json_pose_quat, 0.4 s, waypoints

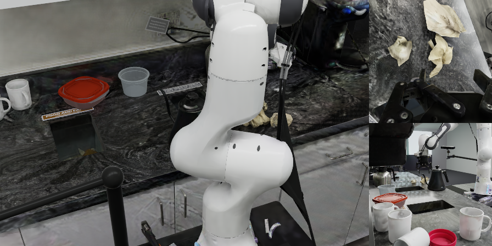R 418 -316 103, -4 -3 -100, -89 46 2, 88. Camera -609 353 864, 76 -31 -58, -38 -92 0
{"arm": {"position": [0.418, -0.316, 0.103], "rotation": [0.024, 0.518, -0.855, 0.003], "gripper": 0.088}}

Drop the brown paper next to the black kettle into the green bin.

{"arm": {"position": [0.420, -0.331, 0.098], "rotation": [0.001, 0.541, -0.841, -0.002]}}
